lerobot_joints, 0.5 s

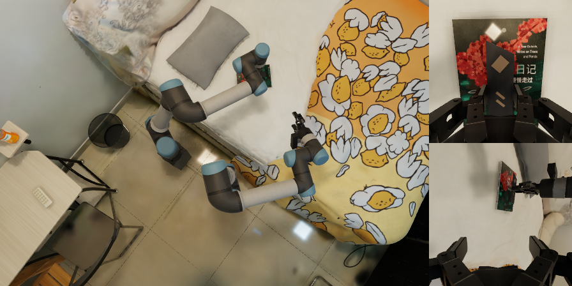R joints -218 -100 104 -90 -35 -185, 529 -237 114, 47 67 -57, 33 47 82, 85. L joints -203 -64 71 -97 -91 -155, 671 99 -28, 0 -1 -100, 75 66 -1, 35. Camera -13 -123 1558, 12 10 -99, 61 -79 0
{"right_j1.pos": -218.1, "right_j2.pos": -99.6, "right_j3.pos": 104.3, "right_j4.pos": -90.2, "right_j5.pos": -34.9, "right_j6.pos": -185.5, "right_grip.pos": 100, "left_j1.pos": -203.4, "left_j2.pos": -64.4, "left_j3.pos": 70.5, "left_j4.pos": -96.6, "left_j5.pos": -90.6, "left_j6.pos": -154.7, "left_grip.pos": 41}

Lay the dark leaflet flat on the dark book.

{"right_j1.pos": -218.1, "right_j2.pos": -99.6, "right_j3.pos": 104.3, "right_j4.pos": -90.2, "right_j5.pos": -34.9, "right_j6.pos": -185.5, "right_grip.pos": 100, "left_j1.pos": -203.3, "left_j2.pos": -64.2, "left_j3.pos": 74.9, "left_j4.pos": -101.4, "left_j5.pos": -90.8, "left_j6.pos": -155.0, "left_grip.pos": 6}
